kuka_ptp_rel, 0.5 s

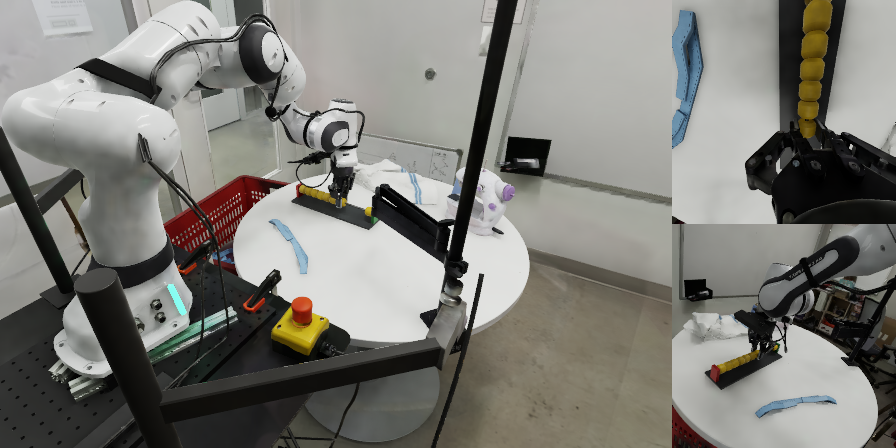R joints 12 68 -12 -74 18 141 87, 719 33 41, 1 1 -100, 100 -4 1, 31. Camera -259 -560 687, 71 45 -54, 53 -85 0

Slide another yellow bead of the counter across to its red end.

PTP_REL {A1 -0.07, A2 -0.47, A3 0.33, A4 -1.03, A5 0.23, A6 1.19, A7 -0.84}
GRIP(4.6)
